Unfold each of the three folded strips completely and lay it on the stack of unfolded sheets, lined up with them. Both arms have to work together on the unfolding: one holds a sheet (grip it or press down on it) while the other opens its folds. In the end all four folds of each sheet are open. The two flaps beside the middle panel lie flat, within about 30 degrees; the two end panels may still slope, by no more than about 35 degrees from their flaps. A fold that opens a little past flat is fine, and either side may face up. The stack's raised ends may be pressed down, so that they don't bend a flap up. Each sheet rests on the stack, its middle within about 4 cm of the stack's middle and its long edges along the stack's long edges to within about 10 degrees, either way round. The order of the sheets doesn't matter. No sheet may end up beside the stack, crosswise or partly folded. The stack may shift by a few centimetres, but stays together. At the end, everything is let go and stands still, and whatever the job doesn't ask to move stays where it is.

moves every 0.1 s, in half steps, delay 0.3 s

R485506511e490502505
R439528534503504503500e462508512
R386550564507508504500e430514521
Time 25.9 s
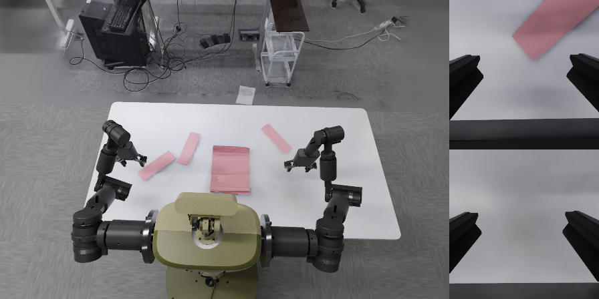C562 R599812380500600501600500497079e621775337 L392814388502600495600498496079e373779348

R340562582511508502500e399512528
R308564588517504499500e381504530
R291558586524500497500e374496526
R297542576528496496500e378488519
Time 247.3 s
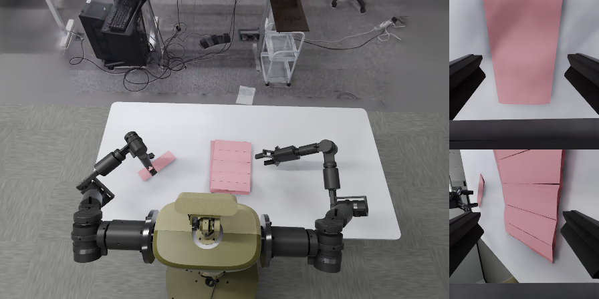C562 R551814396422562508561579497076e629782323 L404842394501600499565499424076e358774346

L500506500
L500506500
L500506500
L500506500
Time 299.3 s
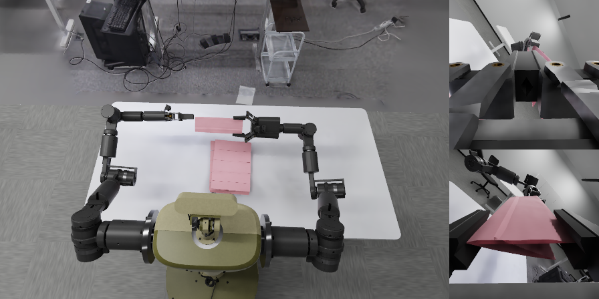C562 R514752409400500505503429570062e607777341 L470751423600498497497415447000e381770356

L528498499
L525498499
L514492494
L505486488
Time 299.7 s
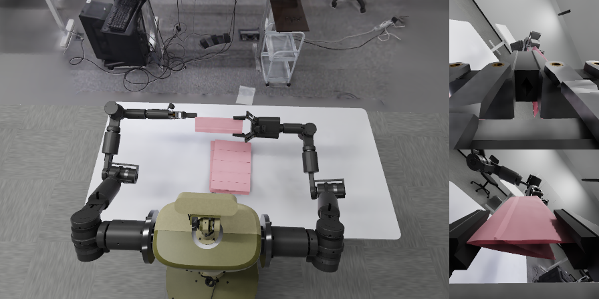C562 R514752409400500505503429570062e607777341 L475751422600499496497415447000e383768358

L501496487
L501504487
L501508487
L499510489
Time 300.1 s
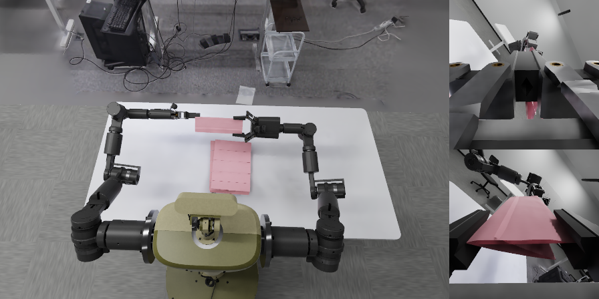C562 R514752409400500505503429570062e607777341 L477749420600498496496415447000e385770357

L500516497484500499500
L500520506469500502500
L500520506463502502500
L502520504463502502500
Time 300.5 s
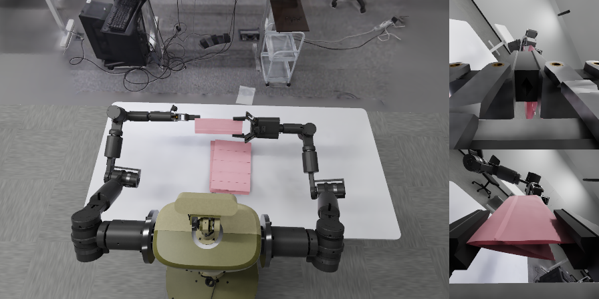C562 R514752409400501504502429570062e607777341 L477750419600498497496413451000e384772356

L501522501463500502500
L501522501465500500500
L500522500465502500500
L501522499463502502500
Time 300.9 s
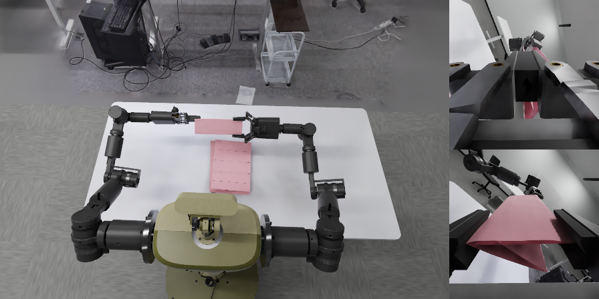C562 R514752408400501504502429570062e607777341 L477755420600498497497403477000e384772356

L501520496465502503500
L501520496466500502500
L502512510480500501500
L503506521
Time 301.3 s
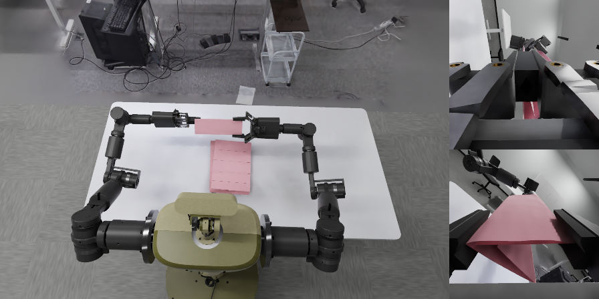C562 R514752408400501504502429570062e607777341 L478759420600499496499400504000e384772356

L503500521
L508500510501500499528
L510500501501500499528
L510500501500500500525
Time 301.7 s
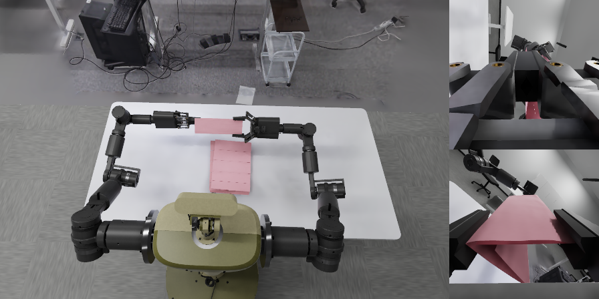C562 R514752409400501504502429570062e607777341 L478762423600499496499401514000e384771357

L510500501500500500507
L507500493
L503498484
L502498483
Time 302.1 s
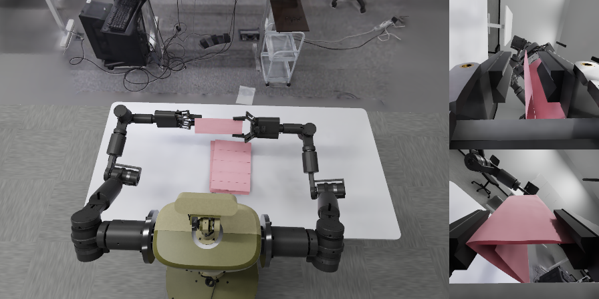C562 R514752409400501504502429570062e607777341 L480761423600498496499401513026e385770357

L502498486
L501498487
L502500489
L501500490
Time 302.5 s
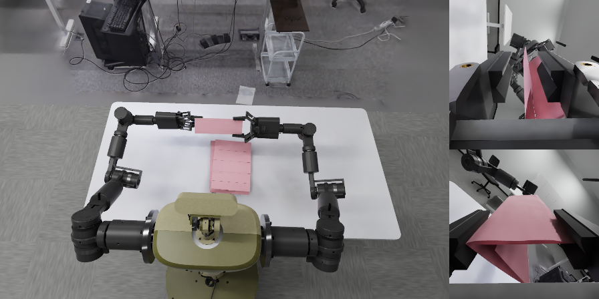C562 R514752409400501504502429570062e607777341 L481761420600498496498401513026e385773355

L500500492
L500500492
L501500493
L501500493
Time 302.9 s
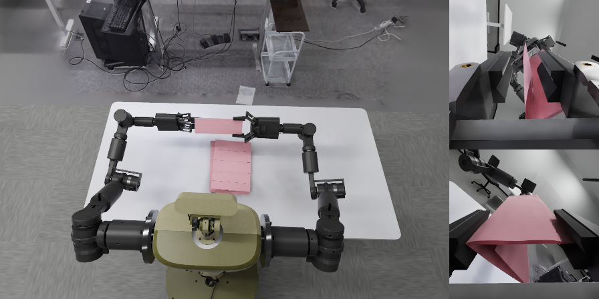C562 R514752409400501504502429570062e607777341 L481760418600498496498401513026e385775354

L501498493
L500500494
L501500496
L501500496
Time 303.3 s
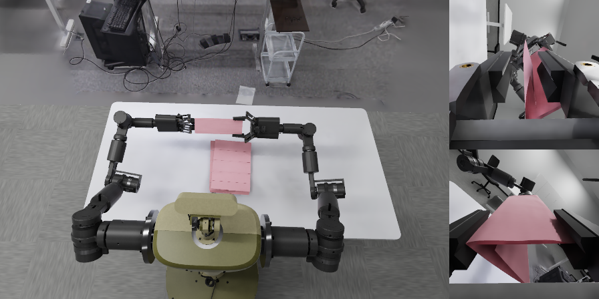C562 R514752409400501504502429570062e607777341 L481760416600498496498401513026e384777352

L501500496
L501500496
L500500494
L500498494
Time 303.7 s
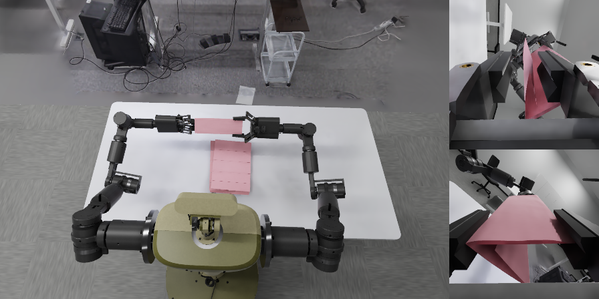C562 R514752409400501504502429570062e607777341 L481760415600498496498401513026e384778352

hold
L500500497
L501500496
L501500496
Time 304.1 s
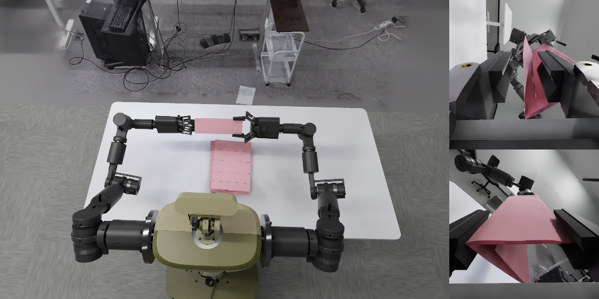C562 R514752409400501504502429570062e607777341 L481760414600498496498401513026e384778351

L500500497500500500473
L500500500500500500473
L500500500500500500483
hold
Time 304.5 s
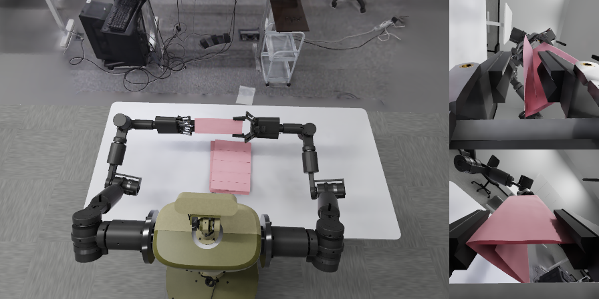C562 R514752409400501504502429570062e607777341 L481760414600498496499401513017e384779351

hold
hold
hold
hold
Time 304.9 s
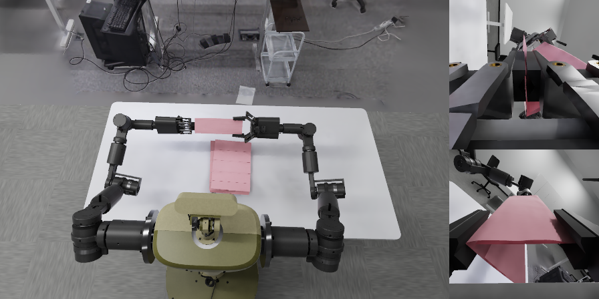C562 R514752409400501504502429570062e607777341 L481760414600498496499401513001e384779350

hold
hold
R500500500499500501515
R500500500500500500515
R500500500500500500513
R500500500500500500505
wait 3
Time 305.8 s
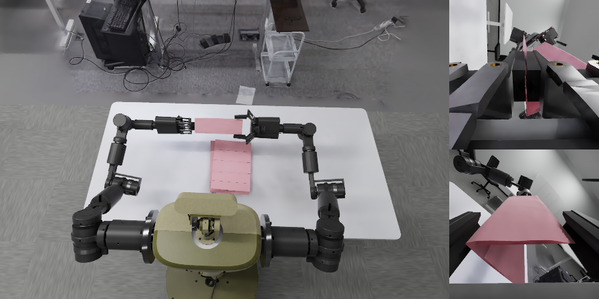C562 R514752409400500504503429570076e607777341 L481760414600498496499401513001e384779350

R506506508497500500500
R514512515
R516514518494500500500
R514512518
R507510498490498499500
R502512480484500499500
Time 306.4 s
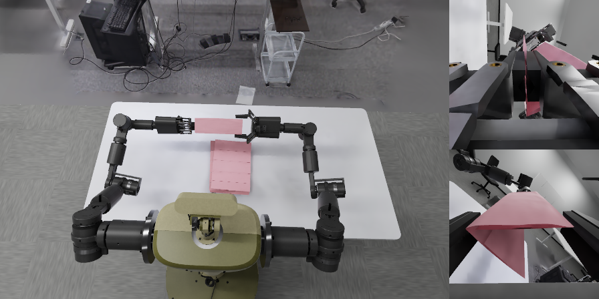C562 R516754411400500504503431572076e607776341 L481760414600498496499401513001e384779350

R499512475485500502500
R499516475483500501500
R499510483487500499500
R501494490486500501500 L500502503490500502499
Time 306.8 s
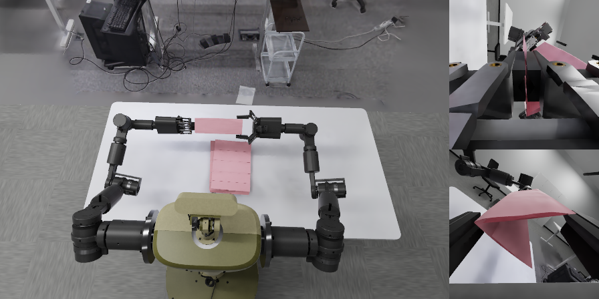C562 R516756409400500504503437578076e608777340 L481760414600498496499401513001e384779350

R501478493480500501500 L502502507480500501499
R500472494479500500500 L500500508480500501499
R500482497486500501500 L500500506486500501499
R500480500483500501500 L500500506483500501499
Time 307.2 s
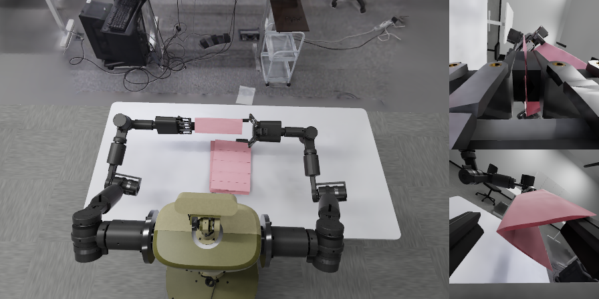C562 R516755406400500504503448586076e609779338 L481760414600499496499402520001e384779351

R500476500473500500500 L500502508475500501499
R500478500480500501500 L500500508479500500499
R501478499477500501500 L500500508479500500499
R501474499472500501500 L500500508475500501499
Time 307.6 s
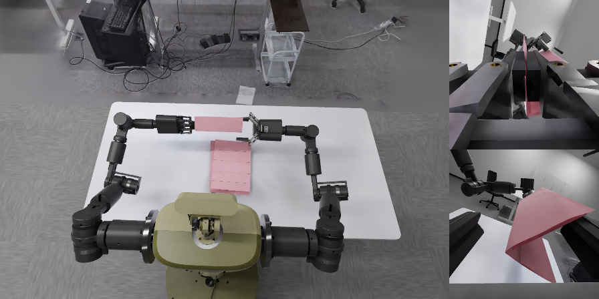C562 R516750406400500504503463593076e611778339 L481760416600499496500406535001e383777352

R500478500480500501500 L500500506480500501499
R500478500477500501500 L500500506477500501499
R500474497470500500500 L500500506472500501499
R500480497480500501500 L500498506480500501499
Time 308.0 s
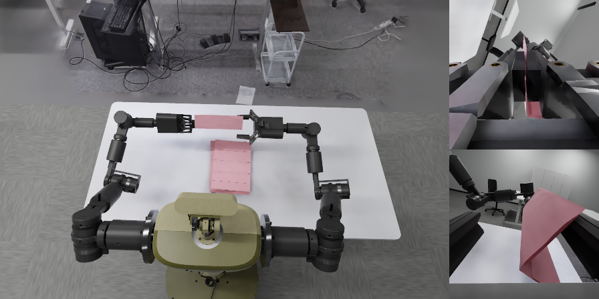C562 R516746405400500504503479598076e612776340 L481760417600499497501413549001e383776353

R500480500477500501500 L500498506479500500499
R500474500467500500500 L500498506470500500499
R501482499482500500500 L500500506480500501499
R501484501480500501500 L500498506480500501499
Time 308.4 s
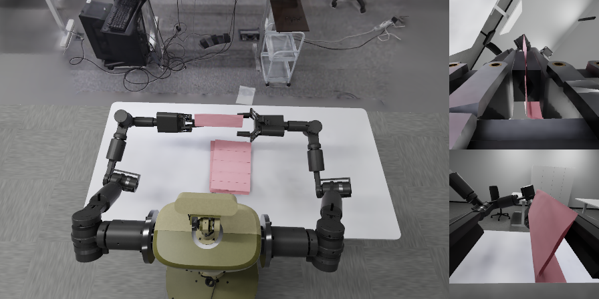C562 R516741405400500503503500600076e613773342 L481760418600499497501424565001e383775354

R500478506467500500500 L500496506470500500499
R500474508465500500500 L500496506466500502499
R501476511465502500500 L500496506466500502499
R501476514466502502500 L500494506467500500499
